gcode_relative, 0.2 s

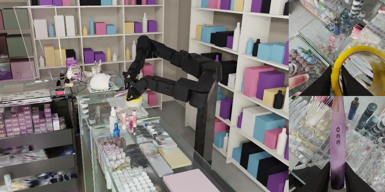R 434 -188 78, 46 35 -82, 57 -82 -3, 25. L 528 152 139, 46 -48 -74, -73 -69 -1, 17. Camera 987 1688 742, -32 -88 -34, -94 34 0

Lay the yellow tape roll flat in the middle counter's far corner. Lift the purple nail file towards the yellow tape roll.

T1 G91 G1 X22.0 Y22.3 Z4.9 A0.0 B-0.2 C15.1 S0.0
T2 G91 G1 X50.2 Y-17.1 Z4.5 A0.0 B0.0 C0.0 S0.0
